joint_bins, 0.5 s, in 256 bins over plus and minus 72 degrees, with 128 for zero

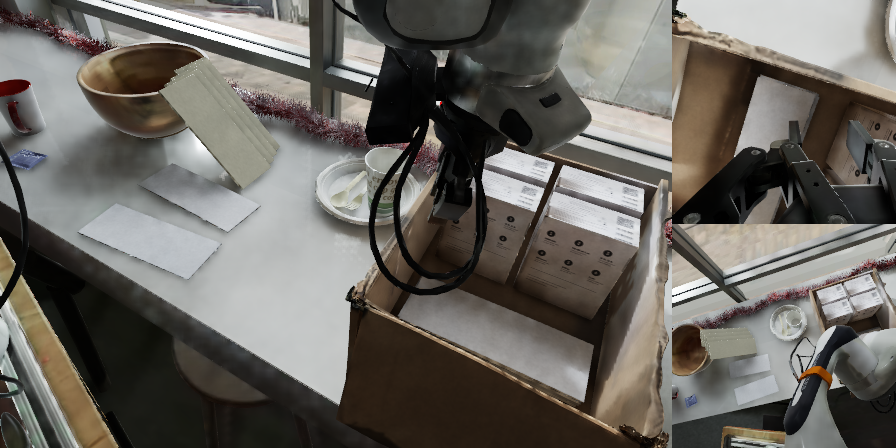R joints -33 18 -3 -109 17 126 9, 524 -325 251, 10 19 -98, 80 57 20, 40. Camera 134 -542 603, 52 53 -68, 73 -69 2

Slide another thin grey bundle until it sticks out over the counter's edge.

130 121 131 118 128 132 122 115
